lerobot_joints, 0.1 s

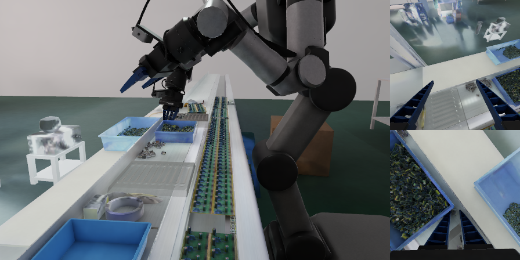R joints -61 -48 75 -76 105 -46 79, 444 -140 21, 19 27 -95, 82 -58 0, 20. L joints -6 17 29 -124 -135 -80 -67, 439 315 228, 78 -22 -59, -27 -96 0, 101. Camera 203 1094 311, 9 -97 -24, -100 -10 0
{"right_j1.pos": -60.6, "right_j2.pos": -47.5, "right_j3.pos": 74.9, "right_j4.pos": -75.7, "right_j5.pos": 105.4, "right_j6.pos": -45.7, "right_j7.pos": 79.3, "right_grip.pos": 19, "left_j1.pos": -6.4, "left_j2.pos": 17.4, "left_j3.pos": 28.6, "left_j4.pos": -124.3, "left_j5.pos": -134.7, "left_j6.pos": -80.4, "left_j7.pos": -66.9, "left_grip.pos": 100}

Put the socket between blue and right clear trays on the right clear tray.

{"right_j1.pos": -60.3, "right_j2.pos": -46.6, "right_j3.pos": 75.1, "right_j4.pos": -74.3, "right_j5.pos": 105.2, "right_j6.pos": -45.3, "right_j7.pos": 78.5, "right_grip.pos": 19, "left_j1.pos": -6.4, "left_j2.pos": 17.4, "left_j3.pos": 28.6, "left_j4.pos": -124.3, "left_j5.pos": -134.7, "left_j6.pos": -80.4, "left_j7.pos": -66.9, "left_grip.pos": 100}
